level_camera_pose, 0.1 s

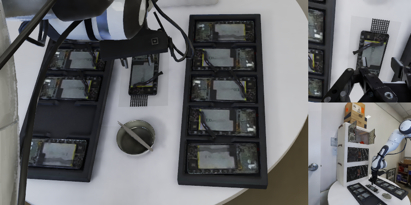R -131 789 631, 0 100 4, -100 0 -8, 51. Camera 864, -10 83 54, 99 12 0
R467697408500600504400500492051

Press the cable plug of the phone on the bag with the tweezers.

R467696394497600508405500469026
